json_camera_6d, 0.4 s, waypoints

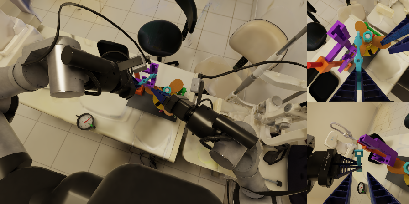R 10 -42 540, -68 -59 44, 53 2 85, 33. L -54 -65 579, 52 2 85, 34 91 -23, 10. Camera 786, 0 -33 -94
{"right": {"position": [0.010, -0.042, 0.540], "rotation": [0.508, -0.810, -0.292, 0.525, 0.022, 0.851], "gripper": 0.033}, "left": {"position": [-0.054, -0.065, 0.579], "rotation": [0.785, -0.406, -0.467, 0.338, 0.913, -0.227], "gripper": 0.010}}

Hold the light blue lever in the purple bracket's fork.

{"right": {"position": [-0.028, -0.072, 0.565], "rotation": [0.506, -0.812, -0.290, 0.524, 0.023, 0.851], "gripper": 0.033}, "left": {"position": [-0.054, -0.065, 0.579], "rotation": [0.784, -0.407, -0.468, 0.338, 0.913, -0.227], "gripper": 0.000}}
